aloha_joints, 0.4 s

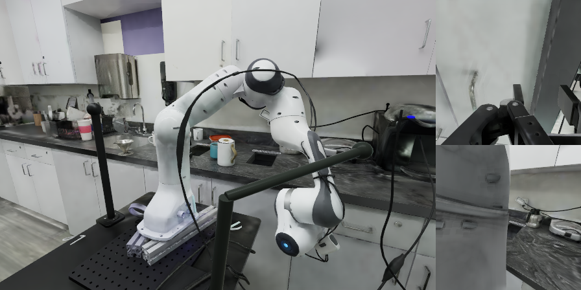R joints -52 55 -33 -127 135 79 -75, 244 -548 -47, 90 -42 -11, 13 1 99, 41. Camera -553 -419 389, 88 39 -26, 41 -91 0
[-0.899, 0.953, -0.567, -2.222, 2.361, 1.375, -1.302, 0.46]

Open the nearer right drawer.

[-0.971, 1.132, -0.524, -2.029, 2.383, 1.376, -1.274, 0.46]
